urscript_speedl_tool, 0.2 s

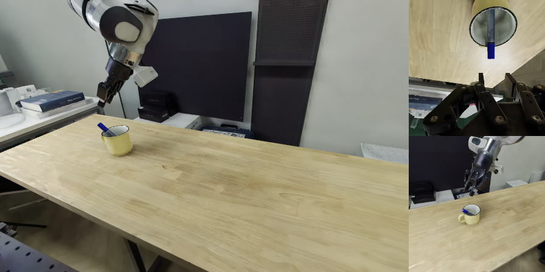R -356 196 660, -61 79 6, -9 0 -100, 40. Camera 392, -3 47 88, 100 6 0

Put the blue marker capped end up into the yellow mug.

speedl(in_tool([0.001, 0.002, 0.000, 0.00, 0.00, 0.00]), a=5)
rq_move(139)
